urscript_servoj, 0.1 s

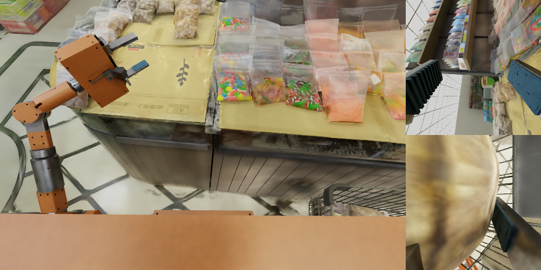R joints 94 -104 8 -95 6 39 -83, 16 -775 -271, 1 -67 -74, -32 -70 64, 35. L joints -102 -91 87 -122 113 -62 -47, 512 174 263, 62 -78 10, 6 -8 -99, 73. Torso joints 100. Base. Camera 63 0 575, 53 0 -85, 1 -100 0
servoj([1.6486, -1.8160, 0.1362, -1.6622, 0.1008, 0.6786, -1.4535]) # right
rq_move(154) # right
servoj([-1.7808, -1.5967, 1.5155, -2.1241, 1.9745, -1.0804, -0.8192]) # left
rq_move(44) # left
set_torso([0.100])
set_base([0.000, 0.000, 0.0000])

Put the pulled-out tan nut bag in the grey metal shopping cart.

servoj([1.6486, -1.8162, 0.1362, -1.6609, 0.1008, 0.6774, -1.4541]) # right
rq_move(42) # right
rq_move(48) # left
set_base([0.000, 0.000, 0.0004])
